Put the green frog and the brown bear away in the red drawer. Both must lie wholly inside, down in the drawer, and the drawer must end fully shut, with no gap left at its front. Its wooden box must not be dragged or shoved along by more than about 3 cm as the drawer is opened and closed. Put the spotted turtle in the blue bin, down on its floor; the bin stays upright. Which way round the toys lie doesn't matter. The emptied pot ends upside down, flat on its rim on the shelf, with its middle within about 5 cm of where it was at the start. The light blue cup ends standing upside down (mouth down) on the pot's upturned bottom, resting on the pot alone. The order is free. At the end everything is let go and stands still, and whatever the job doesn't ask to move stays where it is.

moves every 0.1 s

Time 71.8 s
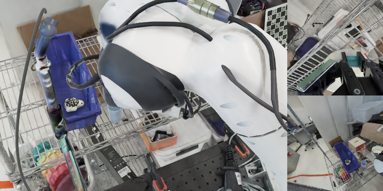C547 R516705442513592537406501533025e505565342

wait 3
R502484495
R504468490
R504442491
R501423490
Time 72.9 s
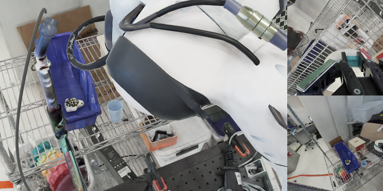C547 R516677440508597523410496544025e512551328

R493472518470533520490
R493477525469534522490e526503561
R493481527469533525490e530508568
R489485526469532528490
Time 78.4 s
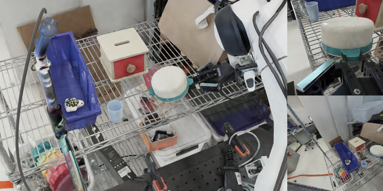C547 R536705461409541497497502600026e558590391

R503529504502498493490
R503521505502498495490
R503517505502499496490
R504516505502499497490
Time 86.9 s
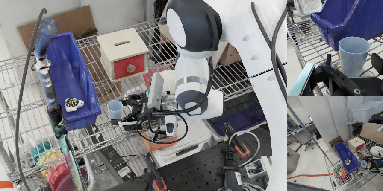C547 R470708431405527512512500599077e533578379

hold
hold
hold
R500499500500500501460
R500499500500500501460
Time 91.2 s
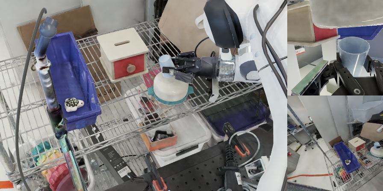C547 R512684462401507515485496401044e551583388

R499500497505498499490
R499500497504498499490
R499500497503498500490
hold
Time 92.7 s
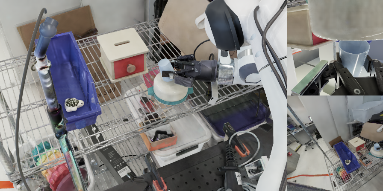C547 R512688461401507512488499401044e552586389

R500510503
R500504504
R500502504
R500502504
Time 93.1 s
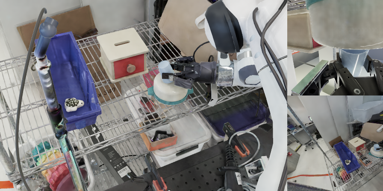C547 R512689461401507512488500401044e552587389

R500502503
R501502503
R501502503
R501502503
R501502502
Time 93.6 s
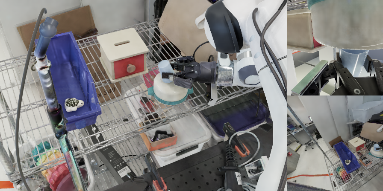C547 R512689461401507512488500401044e552588389

R500502501
hold
hold
hold
hold
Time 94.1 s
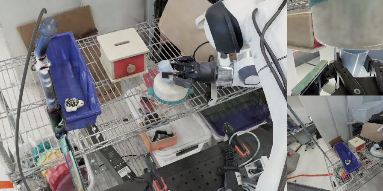C547 R512689462401506513487500401044e552588389

R500502500500500499537
R500502500500500499537
R500502500500500499537
R499499500500500500528
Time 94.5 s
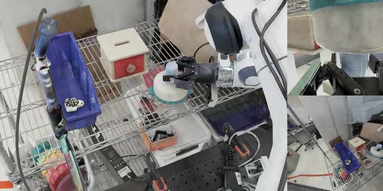C547 R512691462401507513487499401062e552588389

R499496500500499500519
R499495501501499500509
R499496500
R499497499
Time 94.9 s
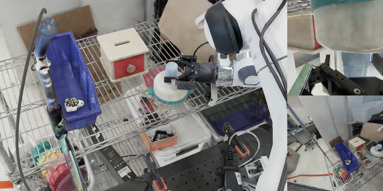C547 R512690462401507513487500401081e552588389

R500498498
R500498498
R500498498
R500498498
R500498498
R500498498
R501498498
R513495496
R526492495
R537487493
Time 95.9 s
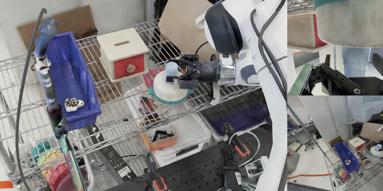C547 R515689462401508512488501401080e553588389

R543482492
R544470491
R542459491
R533458492
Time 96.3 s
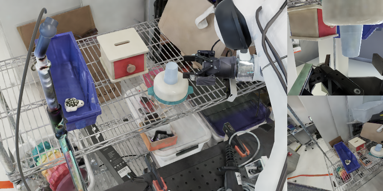C547 R528682461401508512488502401080e557585389

R525461493
R513474493
R505485493497501501500
R500494494496501501500
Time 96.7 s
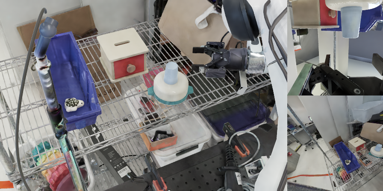C547 R533675461401508513488503401080e559579387

R499498494496500501500
R499498495497500501500
R498498496497500501500
R498497497
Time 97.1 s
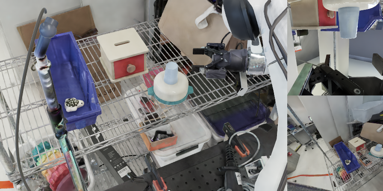C547 R533675460401508513487501401080e559579387

R499497499
R500497500
hold
hold
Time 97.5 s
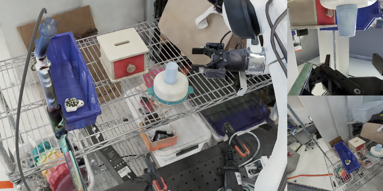C547 R532674459401507512488500401080e559578387

R502501501
R502502501
R501502501
R500502501
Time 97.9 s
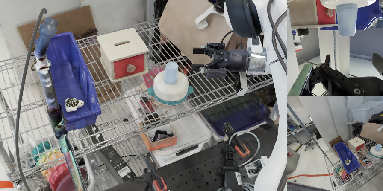C547 R533674459401507513487499401080e560578387

R499502501
R499502501
hold
hold
hold
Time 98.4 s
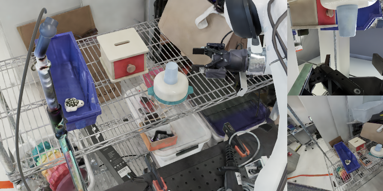C547 R533674459401507513487499401080e560578387

hold
hold
hold
hold
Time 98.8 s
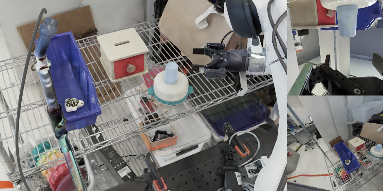C547 R533674459401507513487499401080e560578387

hold
hold
hold
hold
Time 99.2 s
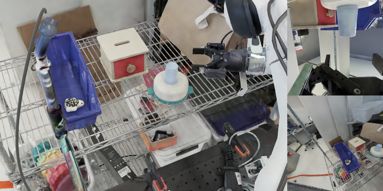C547 R533674459401507513487499401080e560578387

hold
hold
hold
hold
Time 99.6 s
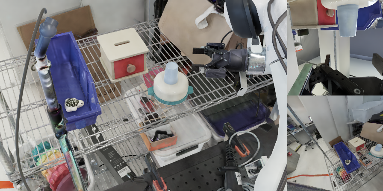C547 R533674459401507513487500401080e560578387

done
